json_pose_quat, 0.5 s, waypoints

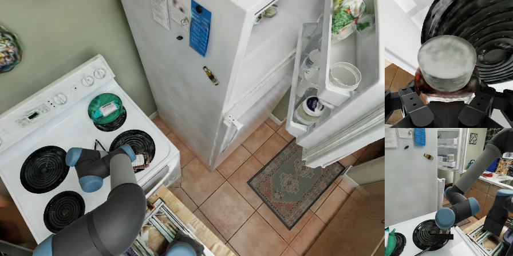R 222 421 55, 41 -47 -78, 75 67 -1, 75. Camera 139 33 1099, 34 20 -92, 50 -86 0
{"arm": {"position": [0.222, 0.421, 0.055], "rotation": [0.299, 0.384, 0.863, -0.138], "gripper": 0.075}}

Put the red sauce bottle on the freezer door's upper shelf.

{"arm": {"position": [0.222, 0.422, 0.079], "rotation": [0.299, 0.385, 0.863, -0.135], "gripper": 0.035}}
